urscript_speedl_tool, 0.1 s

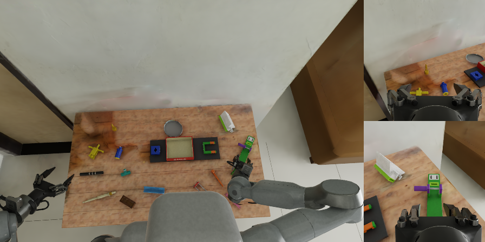R 331 1190 374, 28 69 67, 91 2 -41, 51. L -485 955 237, 27 56 78, 94 1 -33, 89. Camera 1272, 0 90 44, 100 0 0

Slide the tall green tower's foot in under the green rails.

speedl(in_tool([-0.048, 0.003, -0.003, -0.02, -0.05, 0.04]), a=5) # right
rq_move(111) # right
speedl(in_tool([0.000, 0.000, 0.000, 0.00, 0.00, 0.00]), a=5) # left
rq_move(0) # left
